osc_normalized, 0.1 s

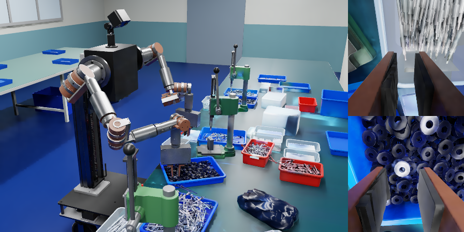R 456 -318 60, 0 1 -100, 89 45 0, 23. L 389 71 106, -5 2 -100, -99 13 5, 13. Camera 941 -1677 885, -32 88 -34, 94 34 0

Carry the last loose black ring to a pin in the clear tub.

[0.000, 0.000, 0.000, 0.000, 0.000, 0.000, 0.37, -0.036, -0.123, -0.037, 0.014, 0.009, -0.035, 0.69]
